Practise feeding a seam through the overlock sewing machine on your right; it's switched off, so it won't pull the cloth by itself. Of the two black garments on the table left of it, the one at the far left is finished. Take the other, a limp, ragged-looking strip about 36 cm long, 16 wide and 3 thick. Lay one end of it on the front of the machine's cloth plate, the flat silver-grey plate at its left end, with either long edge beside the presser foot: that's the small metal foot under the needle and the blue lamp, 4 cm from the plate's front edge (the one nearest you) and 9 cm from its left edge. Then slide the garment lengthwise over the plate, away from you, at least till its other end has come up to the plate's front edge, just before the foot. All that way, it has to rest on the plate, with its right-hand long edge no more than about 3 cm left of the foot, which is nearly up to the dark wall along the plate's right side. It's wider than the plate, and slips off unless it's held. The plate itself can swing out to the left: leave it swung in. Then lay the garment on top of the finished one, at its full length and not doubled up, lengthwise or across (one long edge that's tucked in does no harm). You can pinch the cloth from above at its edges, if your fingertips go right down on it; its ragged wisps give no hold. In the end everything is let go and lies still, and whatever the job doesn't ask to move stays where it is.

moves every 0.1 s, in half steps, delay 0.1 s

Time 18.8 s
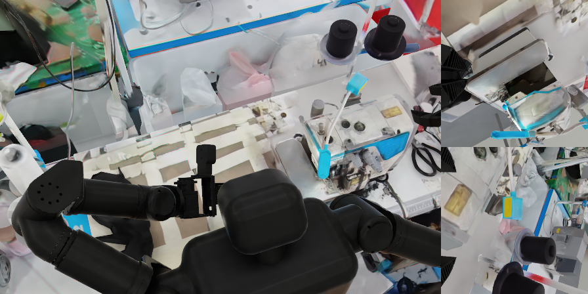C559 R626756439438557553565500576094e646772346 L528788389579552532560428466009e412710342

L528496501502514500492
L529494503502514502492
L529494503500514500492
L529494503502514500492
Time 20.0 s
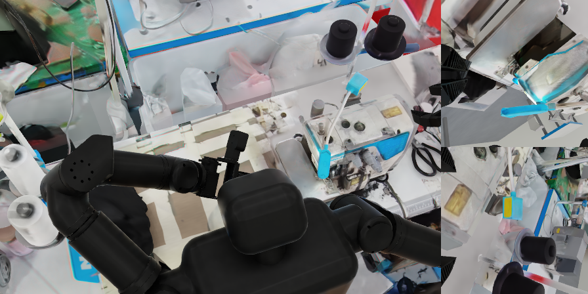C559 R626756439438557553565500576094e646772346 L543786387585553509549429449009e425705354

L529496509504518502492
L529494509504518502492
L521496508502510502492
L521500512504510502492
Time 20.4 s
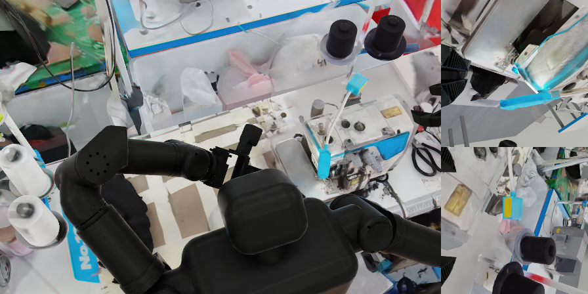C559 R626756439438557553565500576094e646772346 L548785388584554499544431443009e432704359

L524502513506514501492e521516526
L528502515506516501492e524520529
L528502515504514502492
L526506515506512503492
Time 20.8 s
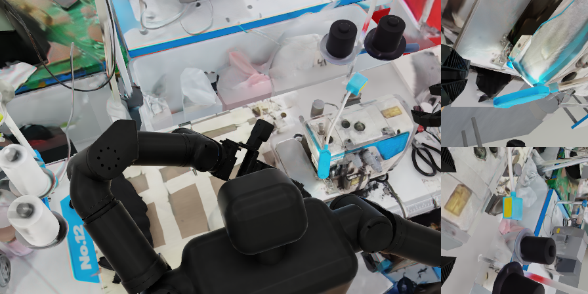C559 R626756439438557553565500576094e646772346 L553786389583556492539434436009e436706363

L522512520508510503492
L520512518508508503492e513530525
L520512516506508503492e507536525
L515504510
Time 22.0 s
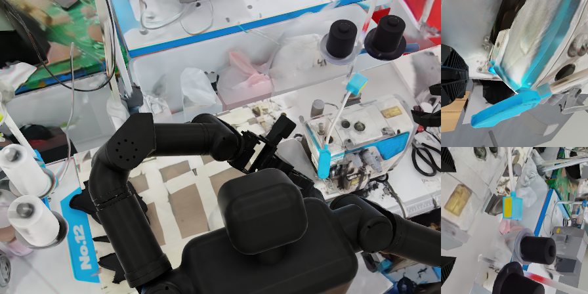C559 R626756439438557553565500576094e646772346 L561793395578562489534444424009e444716372

L505510509504500502492e491534511
L505508507
L505506509504500500492
L505508509506500501492
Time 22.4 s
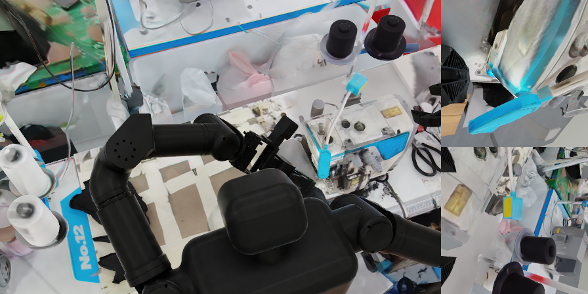C559 R626756439438557553565500576094e646772346 L562794395577563490534446423009e443720374

L505508509
L505510507504500502492e495528509
L503510510e493534509
L505508507502498500492
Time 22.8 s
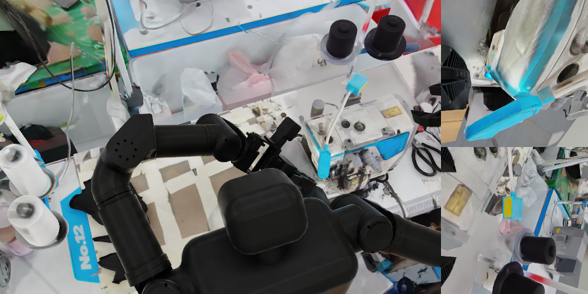C559 R626756439438557553565500576094e646772346 L563796396576564491534449421009e444722375

L503508510504498502492
L503510508506500501492
L503508506e496522504
L500506504e495522505
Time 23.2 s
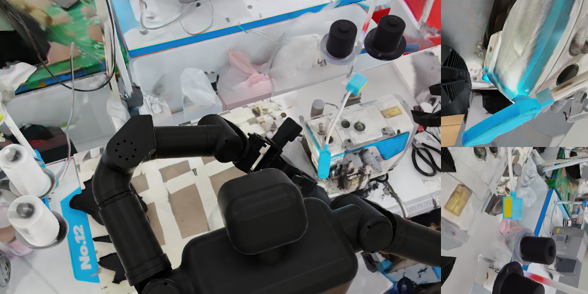C559 R626756439438557553565500576094e646772346 L563797397576565493534452419009e444724375

hold
L498502504
L498502504
L498502504
L498502504
L498500504
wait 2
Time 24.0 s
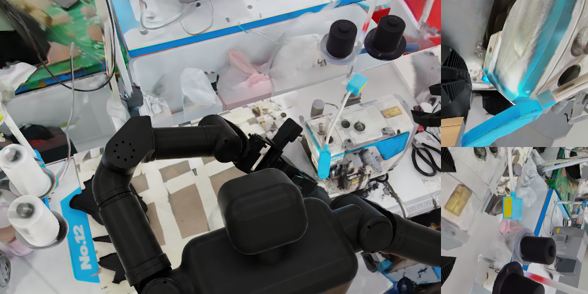C559 R626756439438557553565500576094e646772346 L564798397576565493534452419009e443726376

hold
hold
L497500506
L495500511502500502492
L492500519506500503492
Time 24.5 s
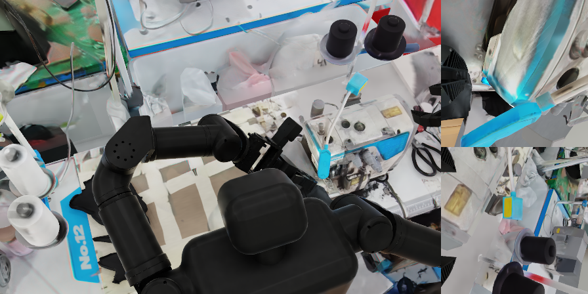C559 R626756439438557553565500576094e646772346 L563798398576565494534452419009e443726376

L489500523509500505492
L490500521507500505492e496510500
L492500521506500503492e494514503
L492498521506500501492
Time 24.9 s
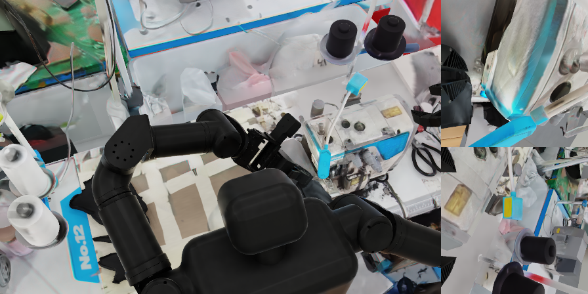C559 R626756439438557553565500576094e646772346 L561798403573568498536458417009e443726376

L489498523508500503492
L489498523508500503492
L487498528508500503492
L486498532508498503492
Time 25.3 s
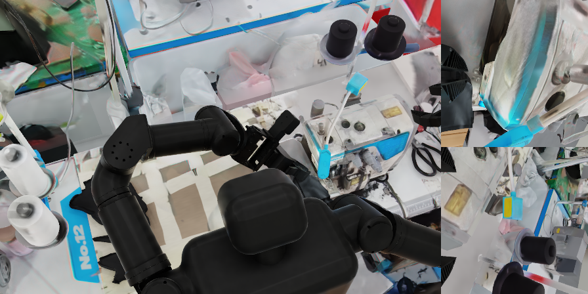C559 R626756439438557553565500576094e646772346 L559798407572569501537463415009e443726376

L485498530506498503492e494510501
L485498530506500503492e494512501
L490498521
L492498519506500499492
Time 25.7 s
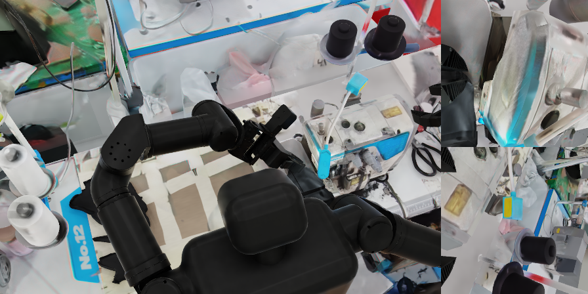C559 R626756439438557553565500576094e646772346 L556798413570571505538468413009e442727376

L491498523508500501492
L489498527506500503492
L487498528506500503492
L490498521506500501492e496508500
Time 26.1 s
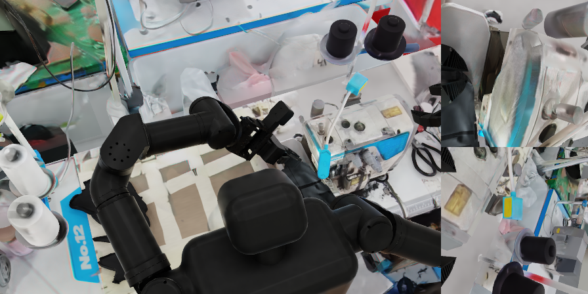C559 R626756439438557553565500576094e646772346 L553798417569572508538473412009e442727375

L492498519506500501492e496510500
L493498525506498501492
L491498527506500501492
L491498527506500501492
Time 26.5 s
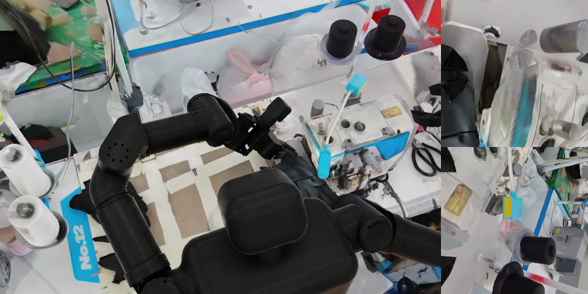C559 R626756439438557553565500576094e646772346 L551798422568573512539478411009e441728375

L494498519
L496498519504500502492
L495498525506500503492
L492496531506500503492
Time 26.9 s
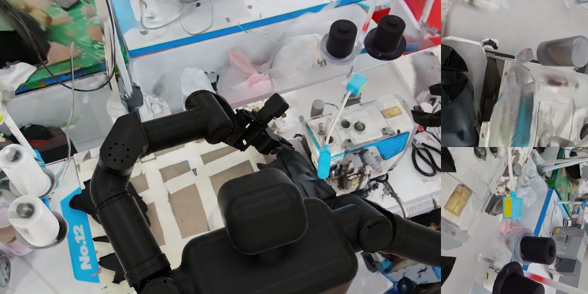C559 R626756439438557553565500576094e646772346 L549798427567573514540481410009e442727375

L489496529506500501492e500510504
L493498523e498514502
L496498521504498500492
L495498525
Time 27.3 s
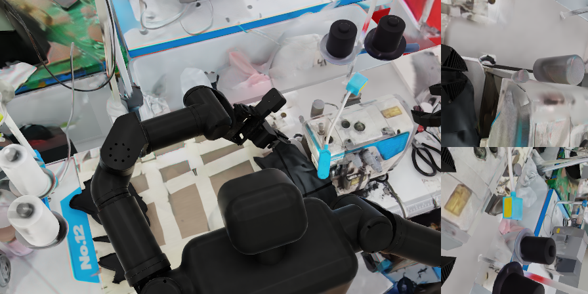C559 R626756439438557553565500576094e646772346 L547798433565574518541486410009e442728376

L495498527504500502492
L495498527504500502492
L498498520504500502492
L496498521504500502492
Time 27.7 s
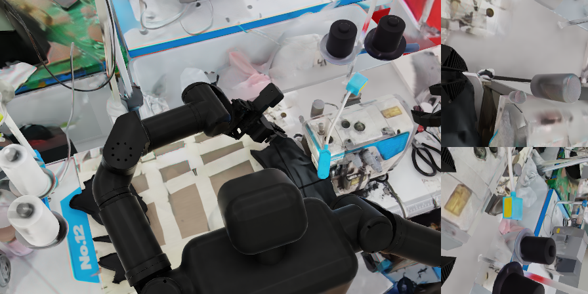C559 R626756439438557553565500576094e646772346 L545798438564574521542489410009e443728376

L497496523506500501492
L497496527e504512504
L497496527504500502492e507514505
L502498518
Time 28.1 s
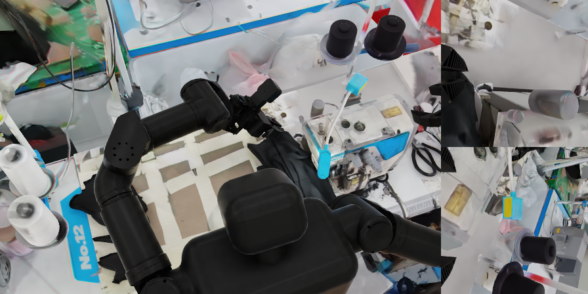C559 R626756439438557553565500576094e646772346 L542798444562575524543493410009e444729377

L502496516504500500492
L499496522506500501492
L495496529506500501492
L494494533508498501492
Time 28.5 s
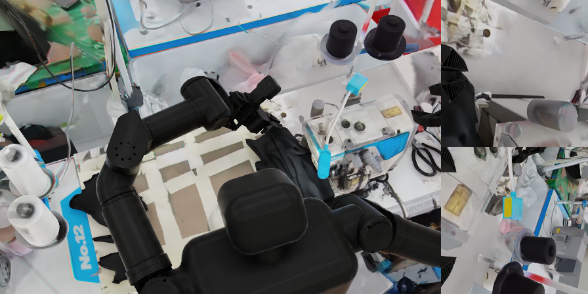C559 R626756439438557553565500576094e646772346 L541798447561575525543496410009e445730377

L495492525506498499492
L497492523506498499492
L497492525506498501492
L495492529506498501492
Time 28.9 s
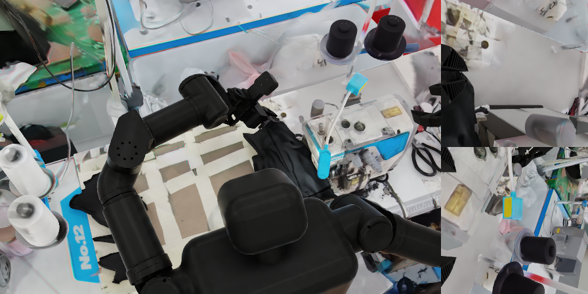C559 R626756439438557553565500576094e646772346 L539798453560574530544500410009e445730378

L497492527508500501492e504512504
L497492527508498501492e504512504
L499494522506498499492
L497492527506498501492
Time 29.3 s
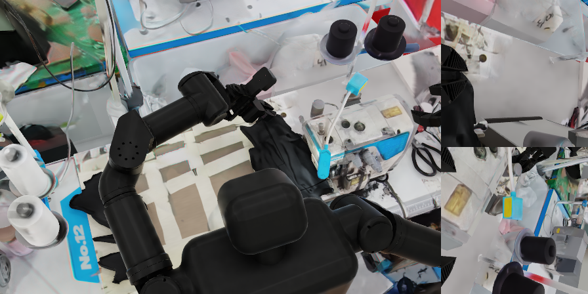C559 R626756439438557553565500576094e646772346 L537797459558574535546505411010e446731378

L499492524506498501492
L504494514
L502492514506500501492
L500492516506500503492
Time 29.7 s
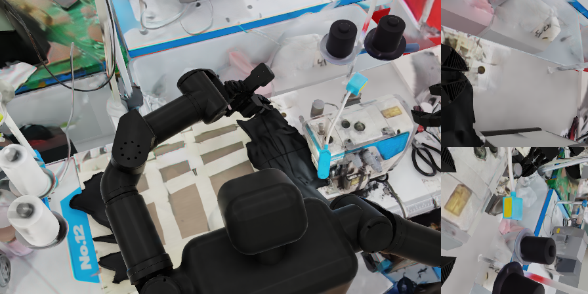C559 R626756439438557553565500576094e646772346 L535796463556573539548509413010e447731378

L500490518506498503492
L502492516506498503492e504508504
L502494514506500501492e502510504
L503496510504500500492
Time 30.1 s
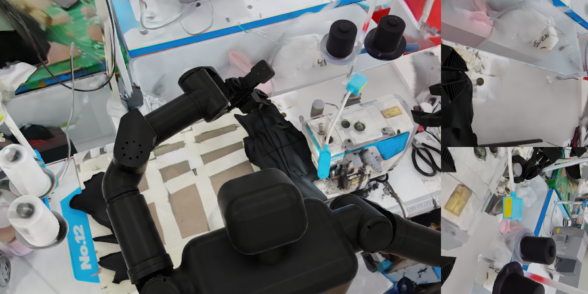C559 R626756439438557553565500576094e646772346 L533795468553573543549515414010e448731379

L503496506
L503496506502500502492
L505496505
L503494508502500502492
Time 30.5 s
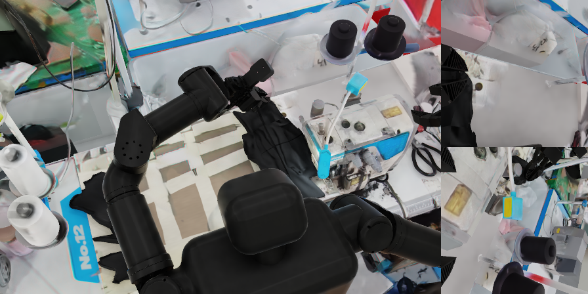C559 R626756439438557553565500576094e646772346 L533794470552572545550517415010e449732379

L503496506502500502492
L502496504504500502492e500510502
L502496504e500512502
L506498501502500500492
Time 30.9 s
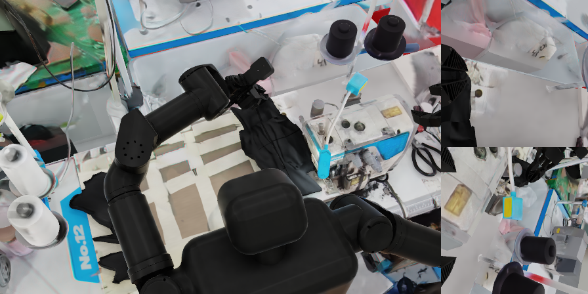C559 R626756439438557553565500576094e646772346 L532793472550572548550521416010e449732379

L504498504
L504498504
L506498501
L506498501502500502492
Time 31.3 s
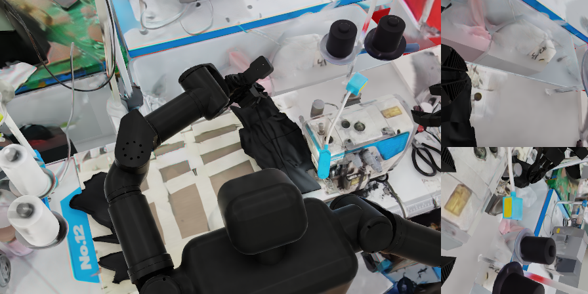C559 R626756439438557553565500576094e646772346 L531793473550571549551522417010e449733379

L504496504
L504496504502502502492
L504496504e500510502
L506498501e500510502
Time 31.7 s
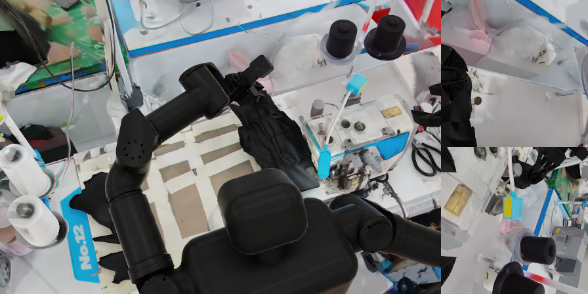C559 R626756439438557553565500576094e646772346 L530792475548571551551524418009e450733379

L511500495
L509500495
L509500495
L509500495
